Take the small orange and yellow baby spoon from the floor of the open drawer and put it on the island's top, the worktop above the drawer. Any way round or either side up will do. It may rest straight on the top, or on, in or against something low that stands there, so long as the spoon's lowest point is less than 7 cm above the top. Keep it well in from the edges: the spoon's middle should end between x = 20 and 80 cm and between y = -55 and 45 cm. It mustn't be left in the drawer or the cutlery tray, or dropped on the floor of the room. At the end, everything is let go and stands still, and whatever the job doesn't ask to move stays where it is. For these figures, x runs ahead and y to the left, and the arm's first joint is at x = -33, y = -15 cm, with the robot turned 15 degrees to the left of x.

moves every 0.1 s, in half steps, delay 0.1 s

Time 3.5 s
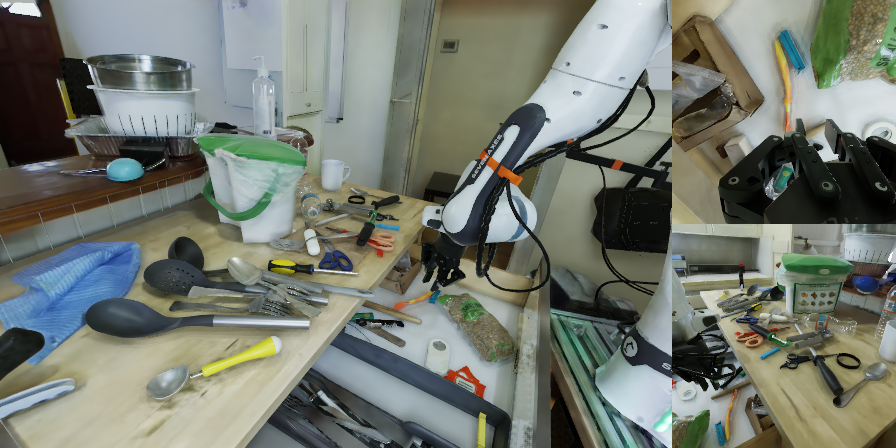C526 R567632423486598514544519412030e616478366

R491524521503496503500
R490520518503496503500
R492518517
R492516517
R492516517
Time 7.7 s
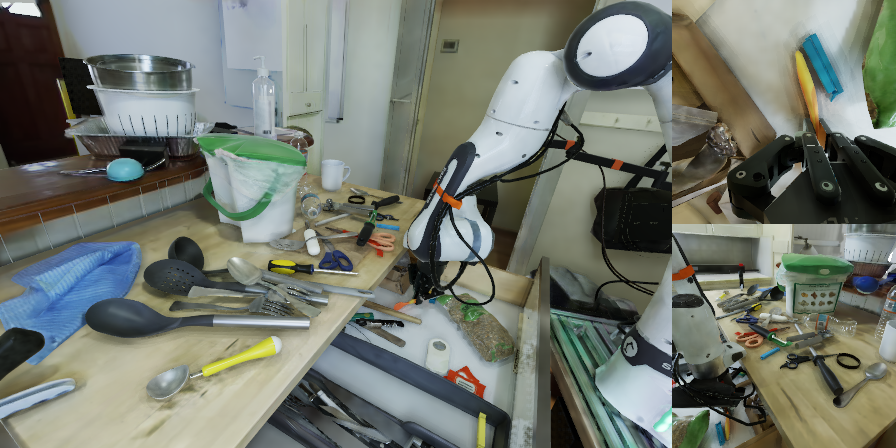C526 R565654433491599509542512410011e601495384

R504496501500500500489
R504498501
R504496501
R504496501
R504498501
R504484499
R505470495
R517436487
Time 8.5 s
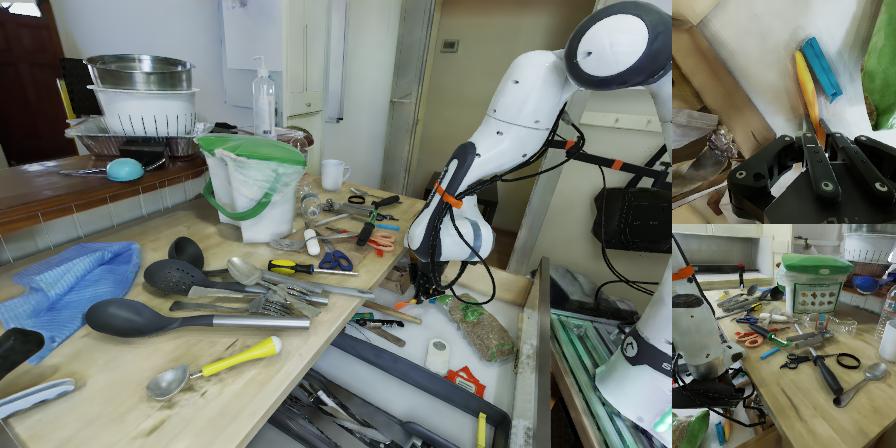C526 R566654434491599509542512410011e602493383

R527406477502502500490
R540388466503504503490
R551378456503506505490
R540410460501504504490
R523442468
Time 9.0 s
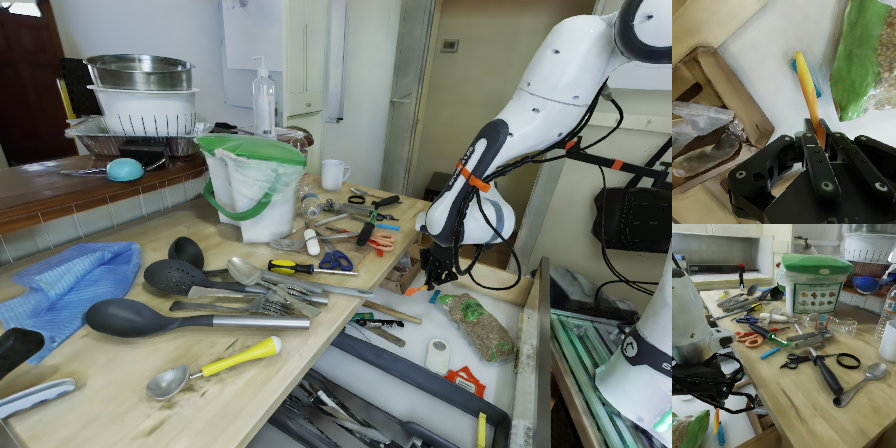C526 R572639432492599511541514410011e609484373

R509472479
R499488494
R498496502
R495498505
R494498507
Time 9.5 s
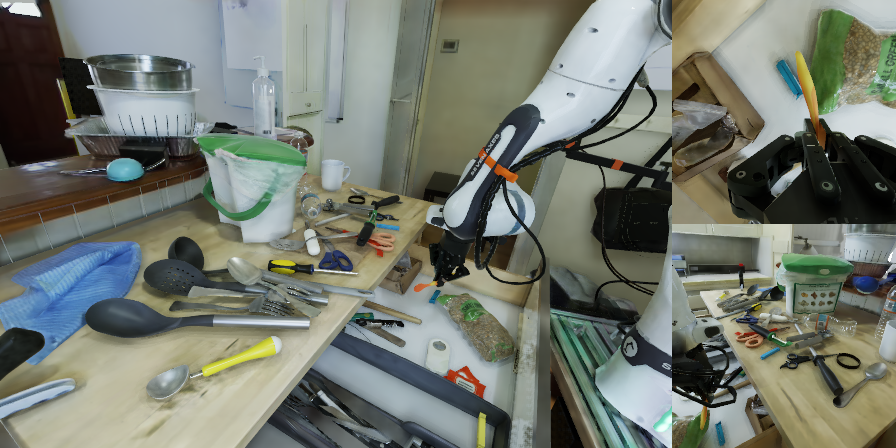C526 R575634428491599510540513409011e616479368

R494498507
R494498507
R494498507
R494498507
R496498507
R499500506
hold
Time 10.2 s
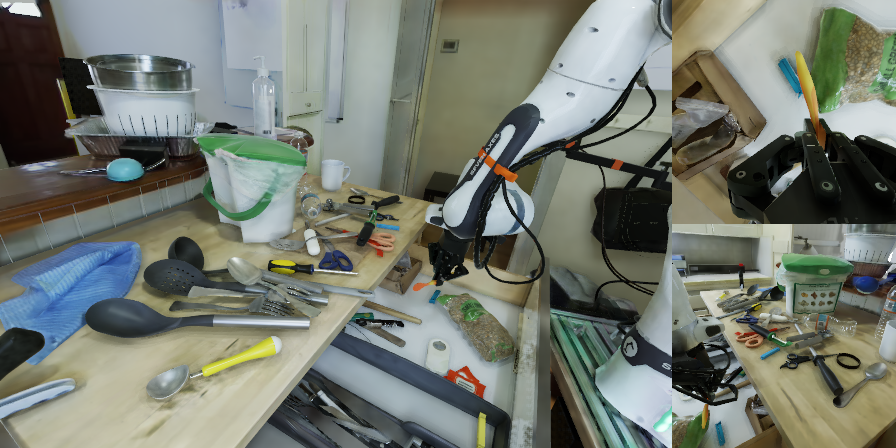C526 R574633428490599511540514409011e616478368

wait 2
R503478507
R506454511
R511412517
R514378511
R520360513491502504490e695454479
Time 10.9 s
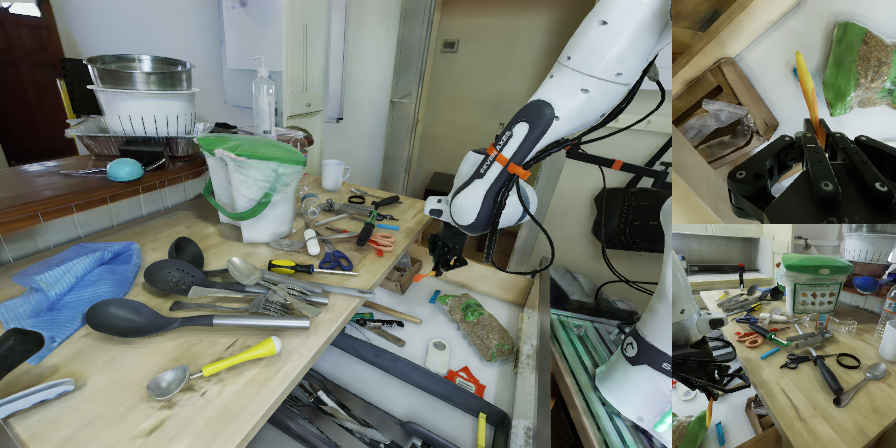C526 R574627434492599515541517410011e621477366

R525350518490504506490e703464481
R523354544490504506490
R522364568493504505490
R517394580493502503490
R512422585
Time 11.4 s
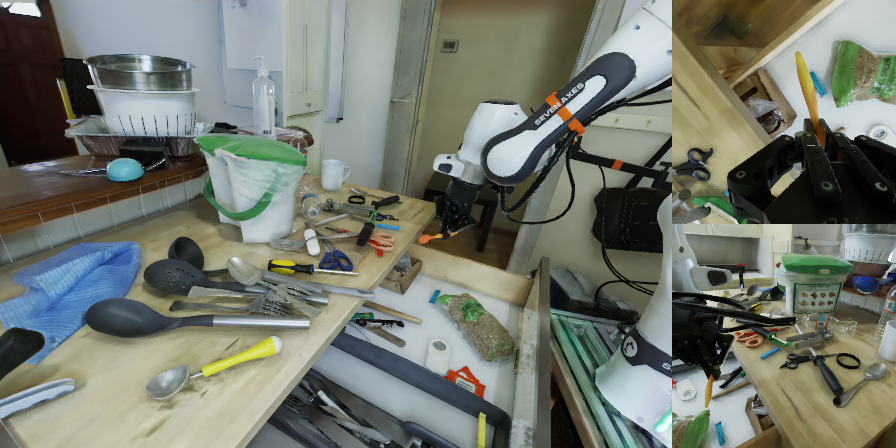C526 R577603443489599513538516409011e646471364

R508444584495494495490
R498462584495494495490
R489474590495494495490
R480482592495494495490
R473492596495494493490
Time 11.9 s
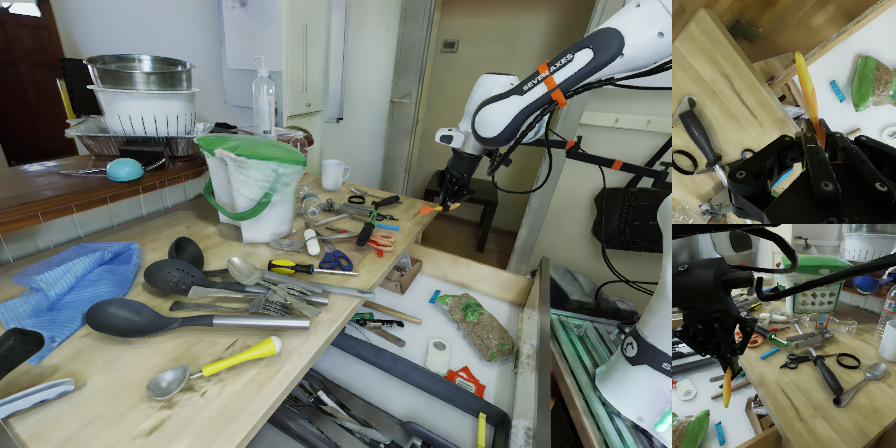C526 R579592459488598512537516409011e645472365

R466498599495494493490
R462502600495494493490
R462518600498494491490
R464534601497494493490
R466544591495494493490
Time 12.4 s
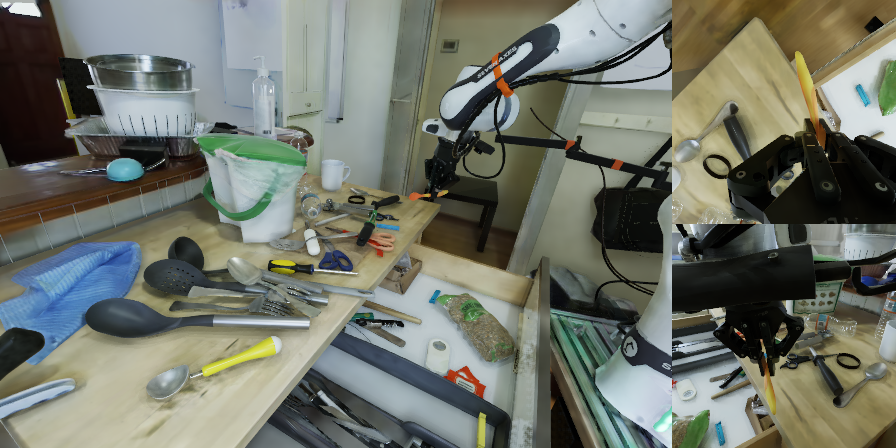C526 R574589474489599512537516409011e628475369

R471542567495494495490
R475550548495494497490
R477552530494494499490
R480552518491494502490
R481546514493494503490
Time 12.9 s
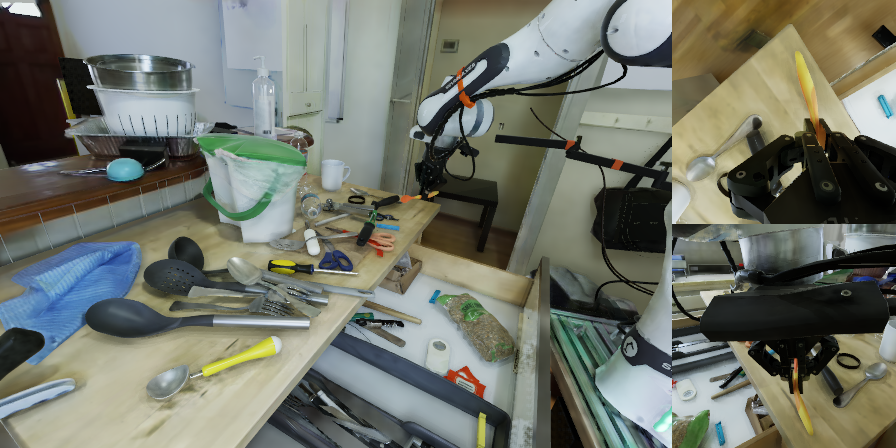C526 R571596487493599513538515409011e612483375

R483540513493494503490
R483534511495496505490
R481532510495496505490
R482530508495496505490
R482530508495494505490
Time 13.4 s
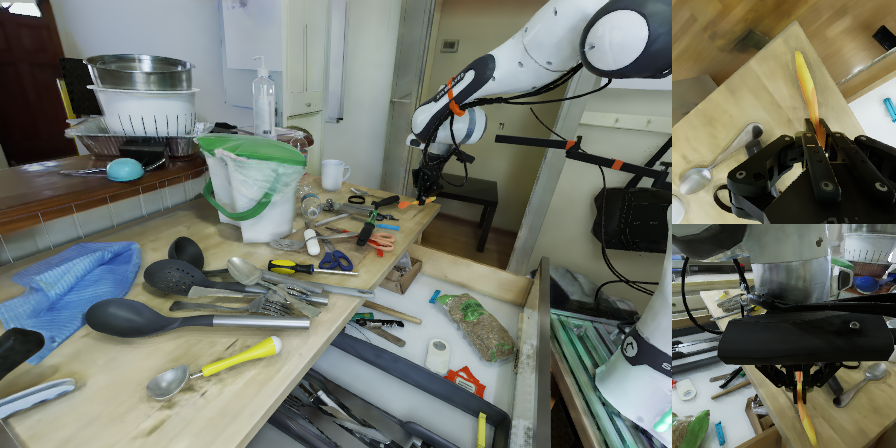C526 R571601489493599512538514409011e608486378

R482530508497494505490
R484526507497494505490
R484520507497496505490
R485516505497496505490
R485514505497496505490
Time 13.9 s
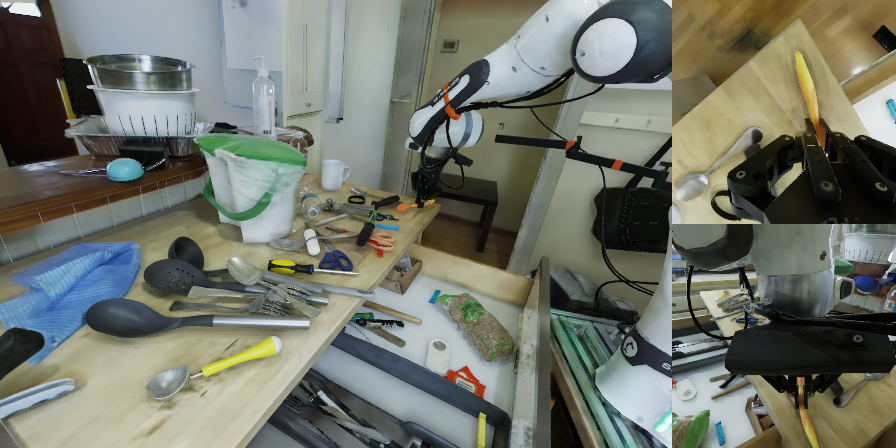C526 R571604489494599511538513409011e607488380

R483514502497496505490
R483514502497496505490
R487512501497496503490
R493508503
R498504502
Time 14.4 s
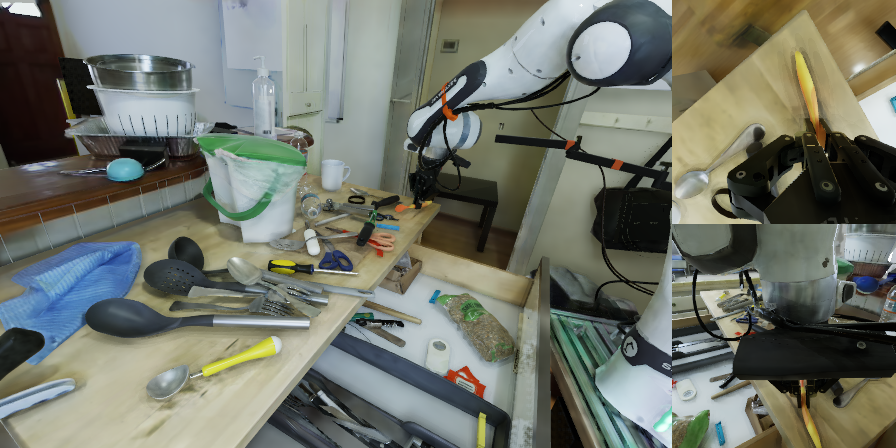C526 R569605490492599511539513409011e606489381

hold
R499498496
R499498494
R501498494
R501498494
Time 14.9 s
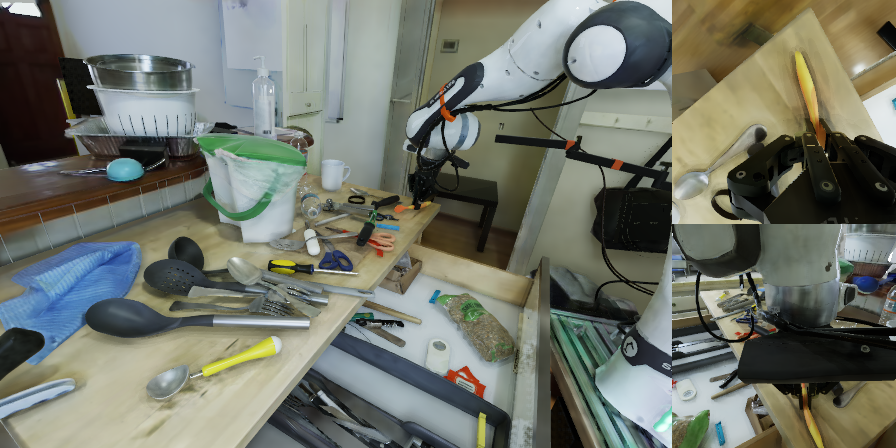C526 R569606491491599510540513409011e606489381

R501498496
R501496496
R500496498
R500496498
R500496498500500500517
R502494498500500500517
R503484497500500500526
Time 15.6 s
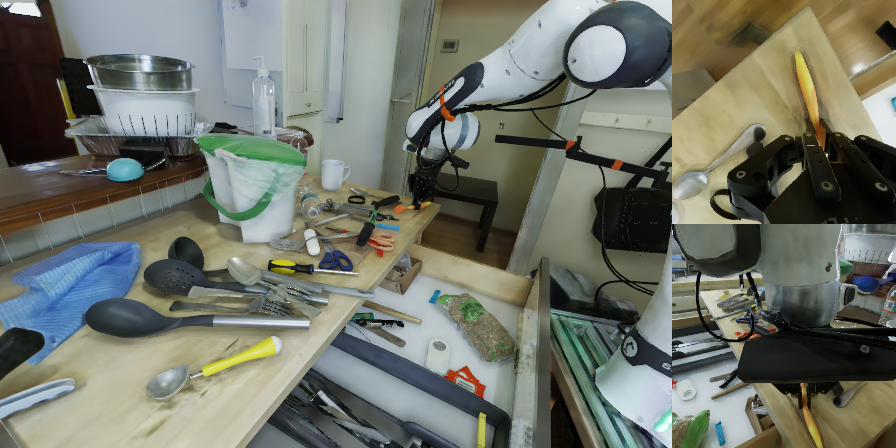C526 R568606490491599510540513409016e606489381

R503474495500500500517
R508438493500500500517
R510406490500500500508
R516374485500500498512
R515354479
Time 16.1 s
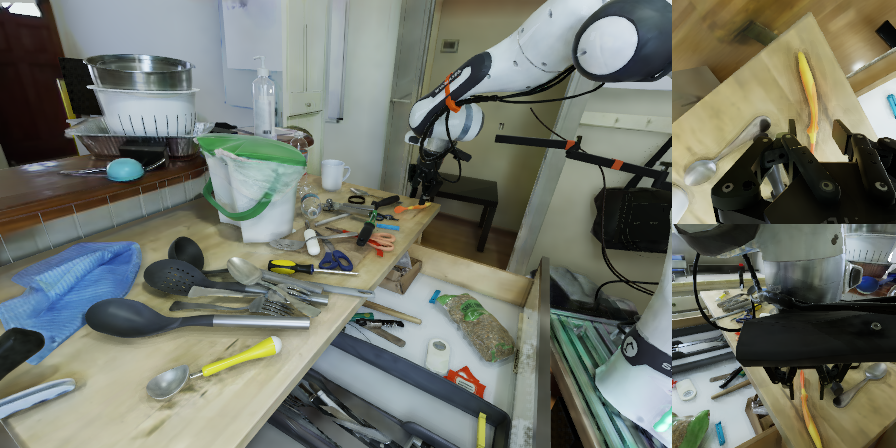C526 R569598491490599510541513410046e609487380

R513392480
R508438481
R507480487
R508506492501504494500
R508514493502504492500
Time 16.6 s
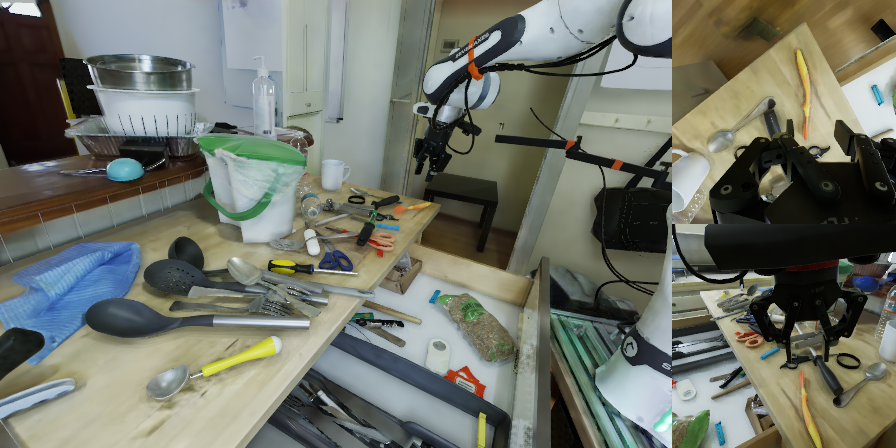C526 R570580489487599509541514410050e617480375

R508512493502504492500
R505510497501504494500
R504504501
R503502505
R503500507
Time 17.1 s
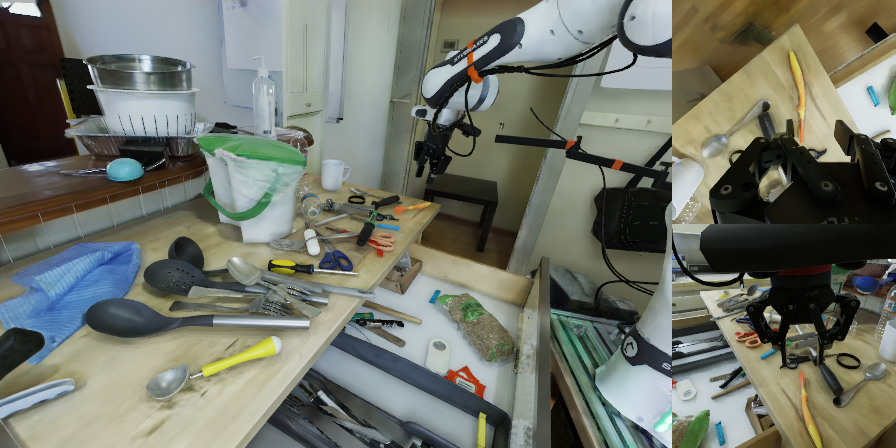C526 R570582487491599509540512409050e617480374

R501502506
R499502506
R497502505
R497500505
R497500503
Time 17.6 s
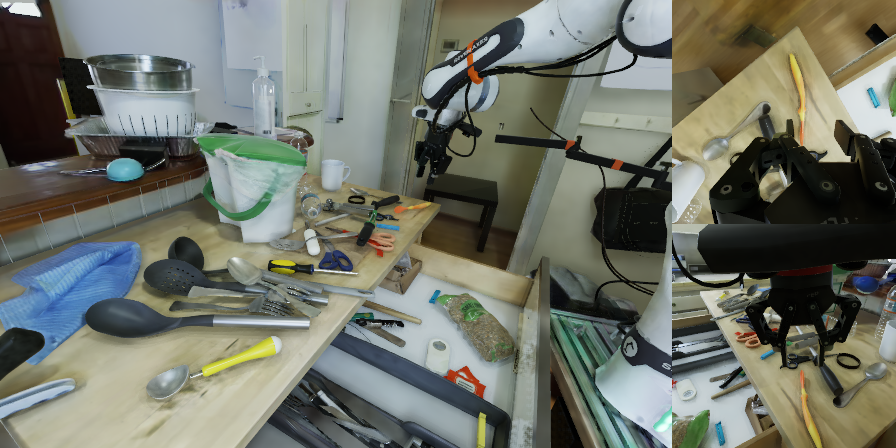C526 R571582488491599509540512409050e617480374

hold
hold
hold
hold
hold
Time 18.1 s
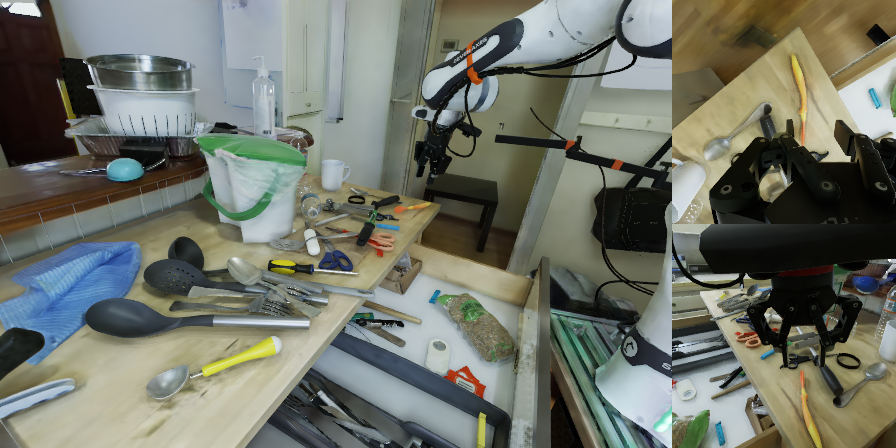C526 R571582488491599510540512409050e617480375

hold
hold
hold
hold
hold
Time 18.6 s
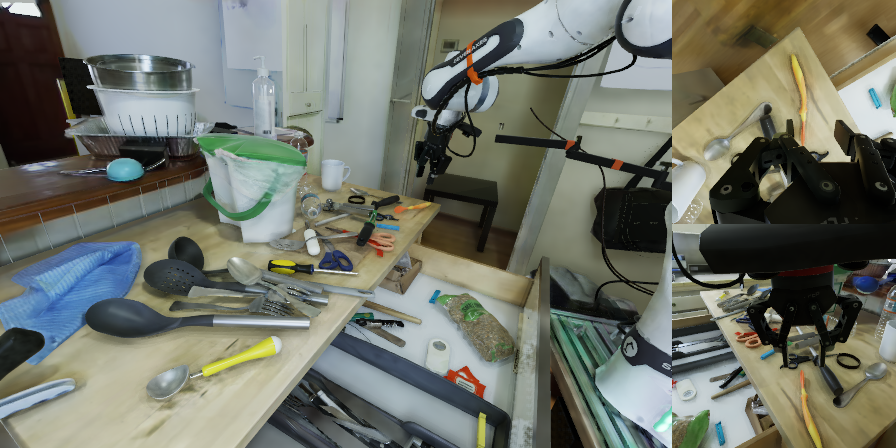C526 R571582488491599510540512409050e617480375

hold
hold
hold
hold
hold
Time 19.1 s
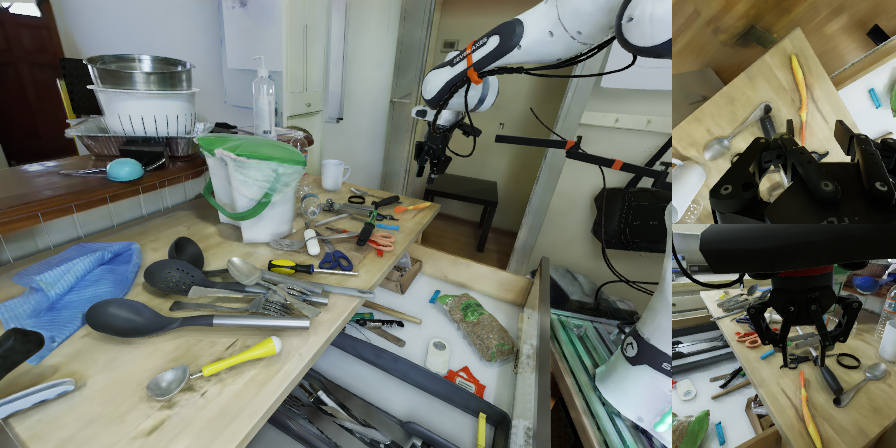C526 R571582488491599510540512409050e617480375

done
